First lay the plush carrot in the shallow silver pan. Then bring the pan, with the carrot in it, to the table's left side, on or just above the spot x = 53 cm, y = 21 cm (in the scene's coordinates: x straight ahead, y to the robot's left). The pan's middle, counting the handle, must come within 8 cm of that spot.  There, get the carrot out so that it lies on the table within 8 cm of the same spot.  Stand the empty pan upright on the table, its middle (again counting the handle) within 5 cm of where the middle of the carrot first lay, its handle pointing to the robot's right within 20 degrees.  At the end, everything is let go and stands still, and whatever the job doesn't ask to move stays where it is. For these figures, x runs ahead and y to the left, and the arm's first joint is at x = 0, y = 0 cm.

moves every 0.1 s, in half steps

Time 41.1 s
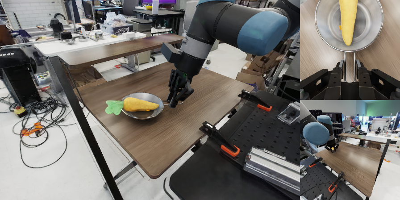C535 R520575355475597495483500599022

hold
hold
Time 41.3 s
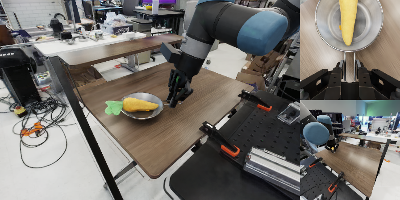C535 R519575355475597496483500599022

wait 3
R500478500503500485490
R498456500505500468490
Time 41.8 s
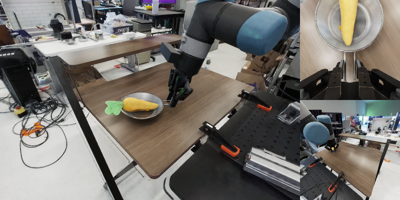C535 R519575355475597496483500599022

R494414499511500438490
R489378498515500411490
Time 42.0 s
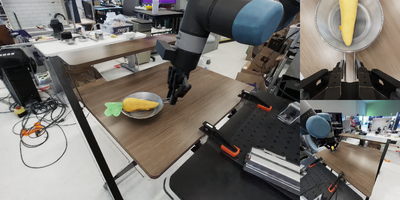C535 R519571356487599497483500599022

R483360496519500393490
R480350494521500383490
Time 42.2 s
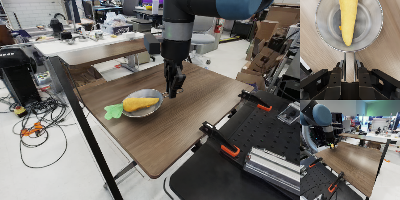C535 R519566356503600499484501599022

R478358495522498380490
R476370493522498378490
